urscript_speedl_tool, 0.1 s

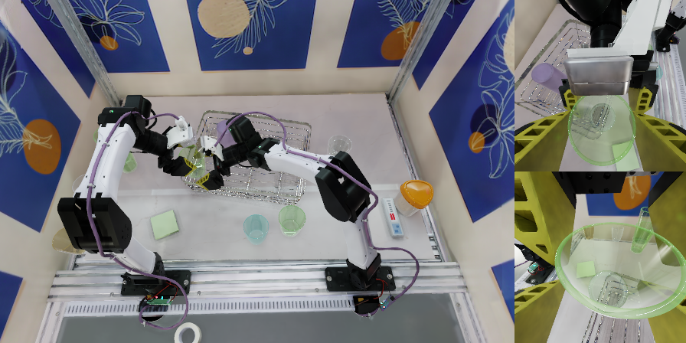R -188 763 475, -92 34 -19, -19 4 98, 92. L -197 710 485, 69 72 12, 18 -1 -98, 73. Camera 950, -1 85 52, 100 1 0

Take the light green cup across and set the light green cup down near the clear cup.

speedl(in_tool([-0.003, 0.002, -0.003, 0.00, 0.00, 0.00]), a=5) # right
rq_move(0) # right
speedl(in_tool([0.000, 0.000, 0.000, 0.00, 0.00, 0.00]), a=5) # left
rq_move(168) # left
